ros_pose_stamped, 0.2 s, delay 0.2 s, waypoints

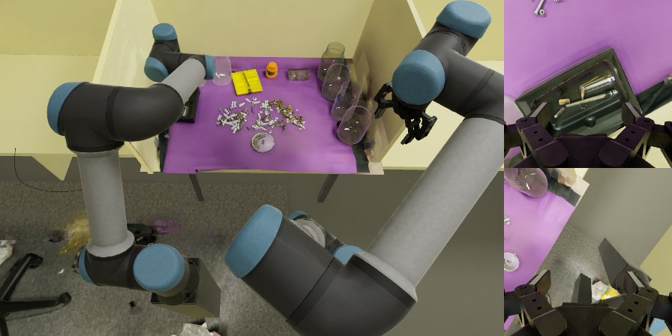R 301 -334 425, -3 1 -100, -85 -52 2, 85. L 713 308 96, -1 0 -100, -87 50 1, 85. Camera -152 11 1017, 49 0 -87, 1 -100 1
right_pose: {position: {x: 0.3008, y: -0.3340, z: 0.4253}, orientation: {x: 0.872, y: -0.488, z: -0.017, w: 0.001}}
right_gripper: {position: 0.0849}
left_pose: {position: {x: 0.7125, y: 0.3077, z: 0.0961}, orientation: {x: 0.502, y: -0.865, z: -0.003, w: 0.002}}
left_gripper: {position: 0.0848}

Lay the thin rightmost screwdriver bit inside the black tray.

left_pose: {position: {x: 0.5849, y: 0.2731, z: 0.1837}, orientation: {x: 0.501, y: -0.866, z: -0.002, w: 0.001}}
